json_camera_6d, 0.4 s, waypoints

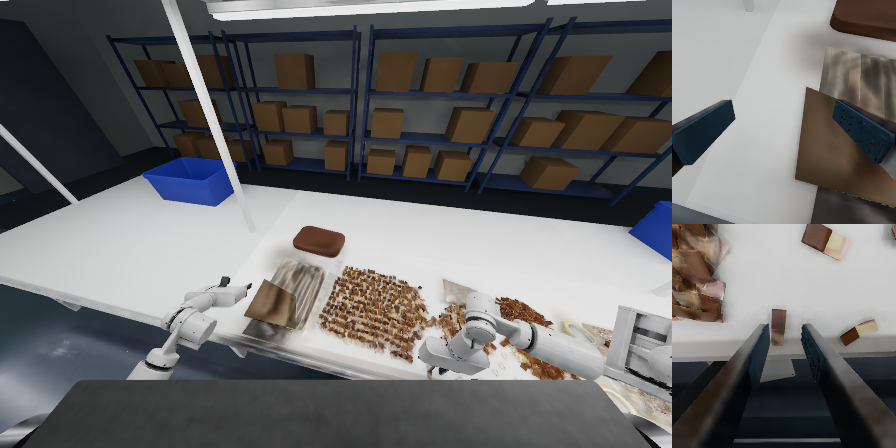R 341 500 647, -1 77 63, 97 16 -18, 30. L -416 261 791, -2 8 100, 100 2 2, 94. Base. Camera 830, 0 -78 -63
{"right": {"position": [0.341, 0.500, 0.647], "rotation": [0.242, -0.611, 0.753, 0.970, 0.160, -0.182], "gripper": 0.030}, "left": {"position": [-0.416, 0.261, 0.791], "rotation": [0.019, -0.997, 0.075, 1.000, 0.020, 0.019], "gripper": 0.094}, "base": [0.000, 0.000, 0.000]}

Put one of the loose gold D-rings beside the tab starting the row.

{"right": {"position": [0.435, 0.491, 0.640], "rotation": [-0.154, -0.623, 0.767, 0.988, -0.092, 0.124], "gripper": 0.028}, "left": {"position": [-0.416, 0.261, 0.791], "rotation": [0.019, -0.997, 0.077, 1.000, 0.020, 0.013], "gripper": 0.094}, "base": [0.000, 0.000, 0.000]}
